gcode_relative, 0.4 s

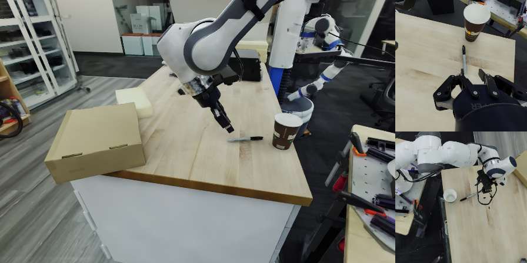R 514 95 80, -44 -35 -83, -63 77 0, 49. Camera 276 624 433, 48 -68 -55, -82 -57 0

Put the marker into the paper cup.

G91 G1 X-0.9 Y-1.9 Z-11.7 A-0.3 B0.5 C0.6 S49.0
